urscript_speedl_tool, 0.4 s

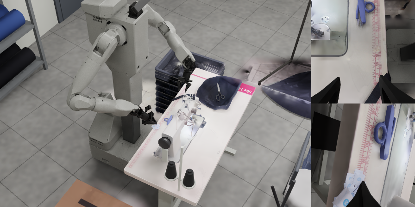R 1 2140 1891, 74 67 1, 67 -73 -14, 0. L 201 2021 2114, -26 82 -51, -88 1 47, 50. Base. Camera 2166, 0 72 70, 100 0 0

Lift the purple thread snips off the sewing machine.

speedl(in_tool([-0.003, 0.053, 0.027, 0.36, 0.42, 0.40]), a=5) # right
rq_move(255) # right
speedl(in_tool([0.000, 0.000, 0.000, 0.00, 0.00, 0.00]), a=5) # left
rq_move(111) # left
set_base([0.000, 0.000, 0.000])
